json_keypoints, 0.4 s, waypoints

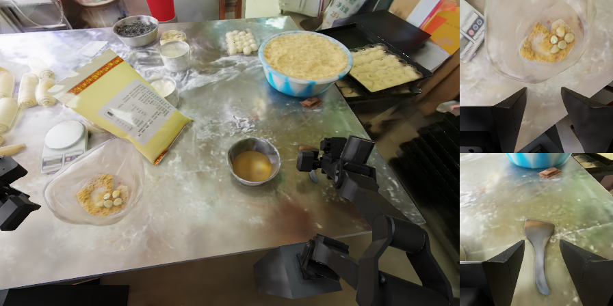R 304 -570 89, 75 -16 -64, -21 -98 0, 46. L 228 258 170, 16 -14 -98, -64 -77 0, 46. Camera -17 -216 664, 54 -8 -84, -14 -99 0
{"right": {"points": [213.6, -550.9, 166.2, 310.3, -537.2, 89.0, 296.7, -602.1, 89.0]}, "left": {"points": [208.7, 274.7, 287.3, 206.8, 233.0, 170.0, 248.9, 283.8, 169.9]}}

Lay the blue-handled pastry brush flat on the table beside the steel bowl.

{"right": {"points": [190.8, -541.7, 214.9, 287.4, -527.8, 137.6, 273.9, -593.0, 137.7]}, "left": {"points": [208.5, 274.8, 287.2, 206.9, 233.1, 170.0, 248.8, 283.6, 169.8]}}
